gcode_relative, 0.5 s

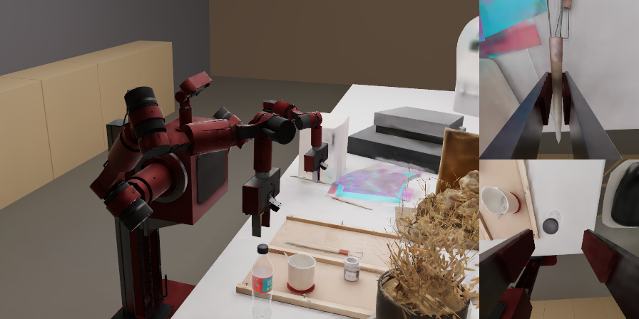R 407 -319 307, -1 -1 -100, -5 -100 1, 55. L 345 637 72, 2 9 -100, -19 -98 -10, 11. Base. Head 1 47. Camera 807 -1527 962, -33 88 -34, 93 36 0

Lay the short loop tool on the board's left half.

T1 G91 G1 X0.0 Y0.0 Z0.0 A0.0 B0.0 C0.0 S54.3
T2 G91 G1 X52.0 Y-125.8 Z5.5 A0.0 B-0.6 C3.4 S0.0
